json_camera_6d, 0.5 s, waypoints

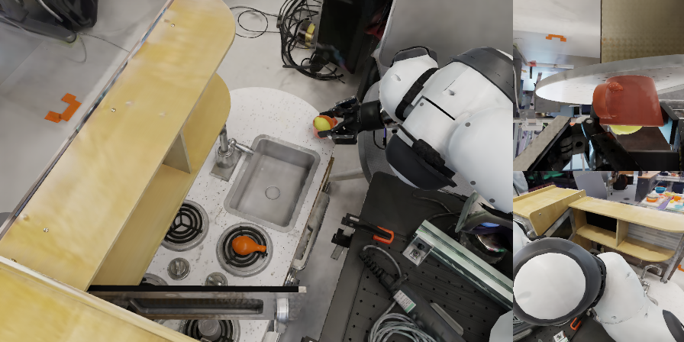R 178 -122 1239, -86 14 48, -14 86 -50, 57. Camera 1044, 0 -50 -87
{"arm": {"position": [0.178, -0.122, 1.239], "rotation": [0.483, 0.498, 0.720, -0.140, 0.856, -0.498], "gripper": 0.057}}

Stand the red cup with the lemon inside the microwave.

{"arm": {"position": [0.118, -0.124, 1.092], "rotation": [0.481, 0.504, 0.717, -0.146, 0.853, -0.502], "gripper": 0.018}}
